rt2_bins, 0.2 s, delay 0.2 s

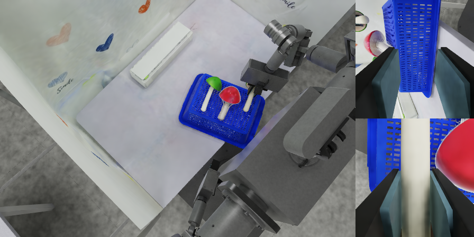R 203 -227 190, -2 26 -97, 89 45 10, 18. L 113 90 129, 31 -85 -42, -15 39 -91, 28. Camera 142 271 1234, 18 -19 -96, -72 -69 0

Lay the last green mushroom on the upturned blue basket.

0 122 135 114 131 125 126 210 128 128 128 128 128 128 167
